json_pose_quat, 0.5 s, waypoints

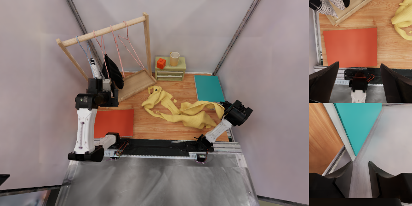R 360 -575 42, 92 -4 -39, 37 -20 91, 35. L 190 304 300, 60 1 -80, 0 -100 0, 87. Camera -195 11 954, 51 2 -86, 3 -100 -1
{"right": {"position": [0.360, -0.575, 0.042], "rotation": [0.364, 0.652, 0.517, 0.418], "gripper": 0.035}, "left": {"position": [0.190, 0.304, 0.300], "rotation": [0.003, -0.949, -0.001, -0.314], "gripper": 0.087}}

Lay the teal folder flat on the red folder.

{"right": {"position": [0.355, -0.573, 0.027], "rotation": [0.350, 0.666, 0.505, 0.423], "gripper": 0.036}, "left": {"rotation": [0.002, -0.949, -0.001, -0.314], "gripper": 0.088}}
